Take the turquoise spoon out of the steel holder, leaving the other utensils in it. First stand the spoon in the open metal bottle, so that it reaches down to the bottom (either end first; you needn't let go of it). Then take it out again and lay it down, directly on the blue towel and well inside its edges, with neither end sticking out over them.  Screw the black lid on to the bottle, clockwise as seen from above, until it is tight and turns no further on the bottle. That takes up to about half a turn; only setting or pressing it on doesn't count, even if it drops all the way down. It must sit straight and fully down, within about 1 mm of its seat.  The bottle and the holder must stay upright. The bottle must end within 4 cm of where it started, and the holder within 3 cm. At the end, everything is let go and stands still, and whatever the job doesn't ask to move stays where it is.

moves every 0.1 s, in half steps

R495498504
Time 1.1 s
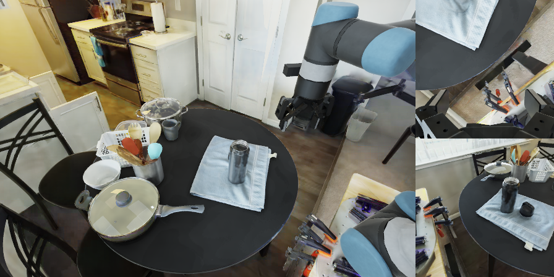C539 R563595376499600501599501513085

R485490515499492498500
R466478534499484498500
R441466555498472496500
R413458578496460495500
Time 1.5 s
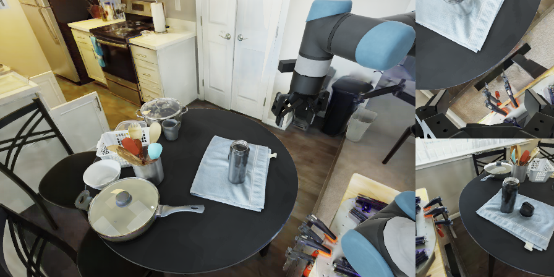C539 R560593379499600501598501519085

R381454598495450493500
R348460614494440492500
R317470627494432492500
R286490631492424490500
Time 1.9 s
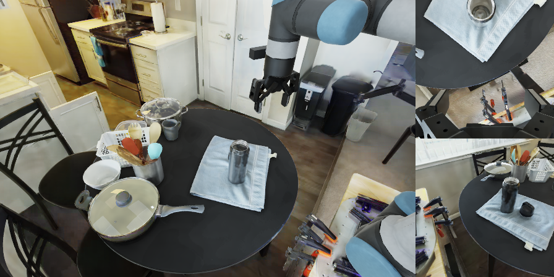C539 R543587393502600499591499541085

R328500601494440492500
R308522596492436492500
R288546589492434490500
R256572585492426490500
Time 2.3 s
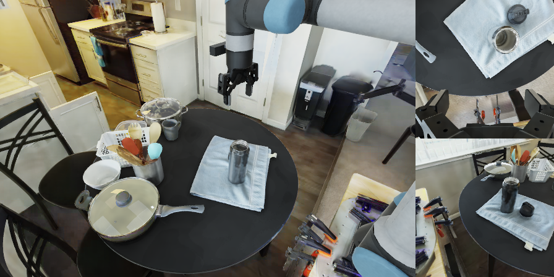C539 R523588404505600498579498561085

R300566562494440492500
R287590550494436492500
R278612535492434490500
R325596523494448492500
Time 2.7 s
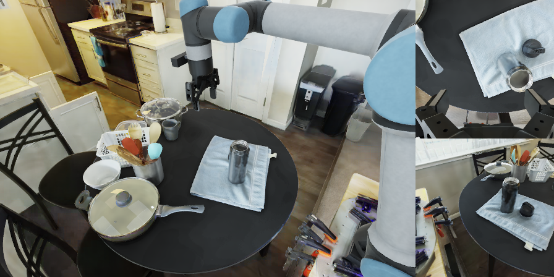C539 R493598413509600497557497582085

R314616511492444492500
R312632497492444492500
R307650486492442490500
R313658474492442490500
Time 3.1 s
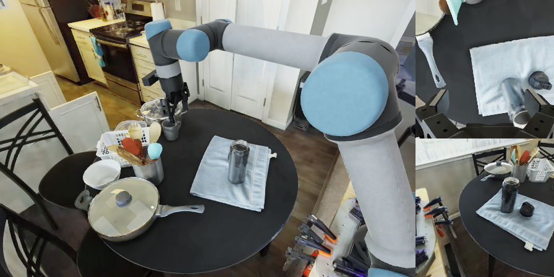C539 R471612414513599497536498593085

R334652466494446492500
R366634465495456493500
R403604469496466495500
R439570478496478495500
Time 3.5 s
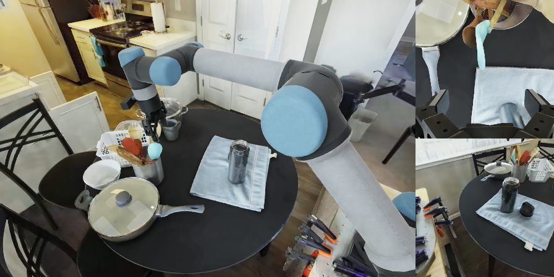C539 R453627410516599498518499598085

R466544486498488496500
R484526492498494496500
R493516494
R498512496
